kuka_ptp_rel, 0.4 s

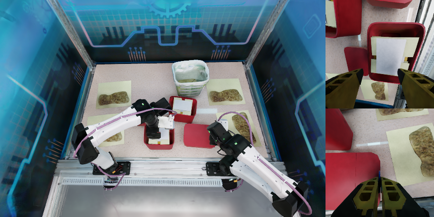R joints 39 37 29 -59 21 39, 158 -258 95, 53 -4 -85, -9 -100 -1, 3. L joints -56 89 79 -71 -1 33, 176 58 161, 12 -11 -99, -99 -4 -11, 74. Camera -155 -9 975, 48 4 -88, 1 -100 -4

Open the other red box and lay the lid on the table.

R: PTP_REL {A1 -0.87, A2 -0.45, A3 -3.63, A4 3.46, A5 -0.36, A6 -0.82}
R: GRIP(0.0)
L: PTP_REL {A1 0.15, A2 -0.21, A3 -0.46, A4 0.70, A5 0.25, A6 0.05}
L: GRIP(73.9)
